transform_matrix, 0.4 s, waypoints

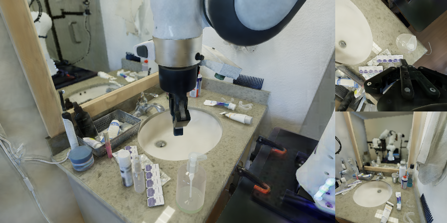R 327 270 230, -1 -6 -100, -73 68 -3, 0. Camera 110 572 500, 55 -67 -51, -77 -64 0
matrix: -0.680 -0.733 -0.007 0.327 -0.732 0.679 -0.057 0.270 0.046 -0.033 -0.998 0.230; gripper: 0.000

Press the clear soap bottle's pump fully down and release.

matrix: -0.715 -0.699 -0.006 0.292 -0.699 0.715 -0.010 0.279 0.011 -0.003 -1.000 0.223
